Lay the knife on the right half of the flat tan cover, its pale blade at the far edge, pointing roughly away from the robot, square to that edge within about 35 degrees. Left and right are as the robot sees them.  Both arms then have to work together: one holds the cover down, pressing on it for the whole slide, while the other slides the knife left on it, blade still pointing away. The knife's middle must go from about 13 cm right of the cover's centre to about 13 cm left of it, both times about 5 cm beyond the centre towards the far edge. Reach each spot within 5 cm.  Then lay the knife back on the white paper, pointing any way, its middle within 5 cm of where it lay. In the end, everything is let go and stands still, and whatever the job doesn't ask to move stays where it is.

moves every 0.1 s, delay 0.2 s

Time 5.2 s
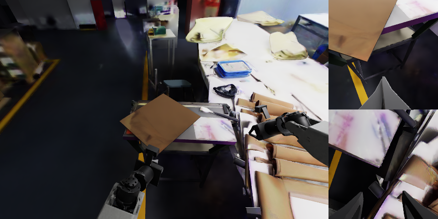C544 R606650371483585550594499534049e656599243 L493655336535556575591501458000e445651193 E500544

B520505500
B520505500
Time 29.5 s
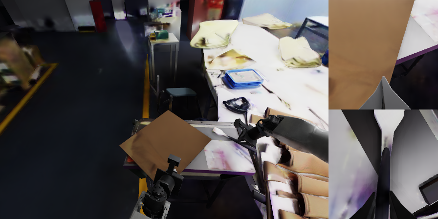C544 R602687382466591524556499583017e650592275 L514671333533560573591501458000e460656193 E500544

R500503499
R499503498
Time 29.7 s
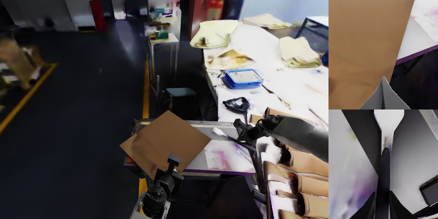C544 R601687382466591524556499583017e650592275 L514671333533560573591501458000e460656193 E500544

R499504498
R500503499
R500503499
R500503499
R500503499
R499503499
R499503499
R499503498500499500524
R499503499500499500524
R500502499500500500529
R500497502500500501513
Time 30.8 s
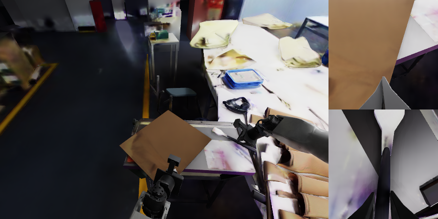C544 R602688382466591524556499583028e650592275 L514671333533560573591501458000e460656193 E500544

R501486500500500501506
R503475500
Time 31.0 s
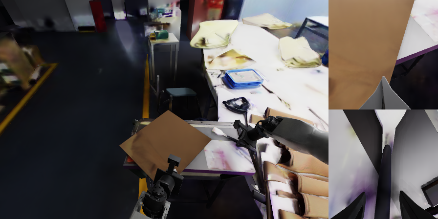C544 R602688382466591524555499583045e650592275 L514671333533560573591501458000e460656193 E500544

R510458499
R521445500
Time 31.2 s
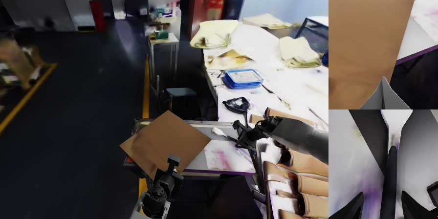C544 R600687379466591522554500584048e650592274 L514671333533560573591501458000e460656193 E500544

R529440500503502500500
R530443498503502499500
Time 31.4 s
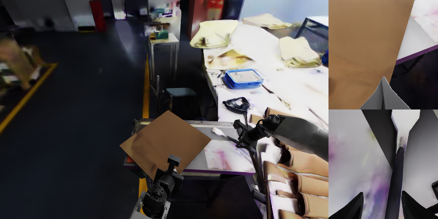C544 R600681377465591520554502584048e653589272 L514671333533560573591501458000e460656193 E500544

R524457498e517486481
R517466499e512491485
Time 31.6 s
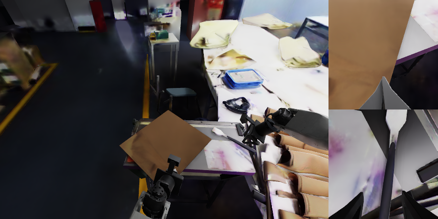C544 R605671376465591521554501584048e658584268 L514671333533560573591501458000e460656193 E500544

R509484500
R505496498
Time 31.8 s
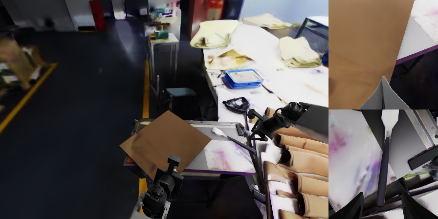C544 R609662376466591523555499583048e661581265 L514671333533560573591501458000e460656193 E500544

R504496502
R503495504
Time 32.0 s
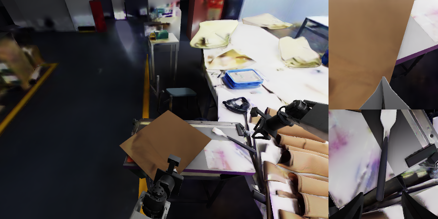C544 R610661375466591523555500583048e662580263 L514671333533560573591501458000e460656193 E500544

R503494505
R503494505
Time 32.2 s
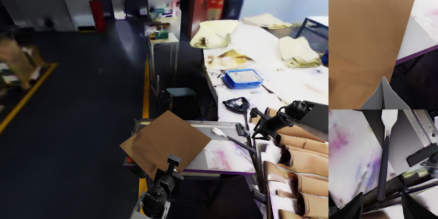C544 R610661374466591522555500584048e662580263 L514671333533560573591501458000e460656193 E500544

R503496503
R502497503
R502498502
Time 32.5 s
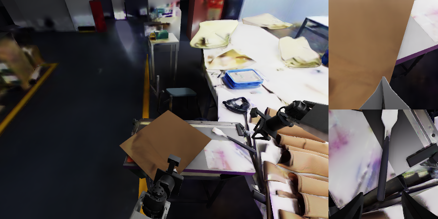C544 R610661374466591523555500584048e662580263 L514671333533560573591501458000e460656193 E500544

R502499501
hold
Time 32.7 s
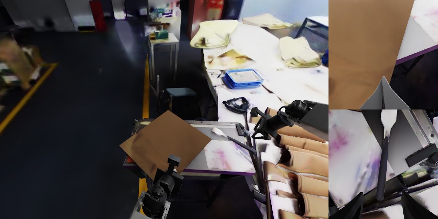C544 R610660375466591523555500583048e662580263 L514671333533560573591501458000e460656193 E500544

hold
hold
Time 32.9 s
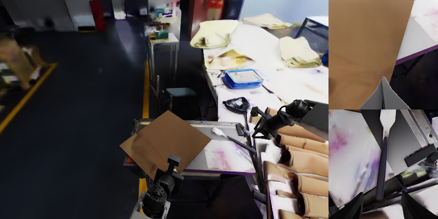C544 R610660375466591523555499583048e662580263 L514671333533560573591501458000e460656193 E500544

hold
hold
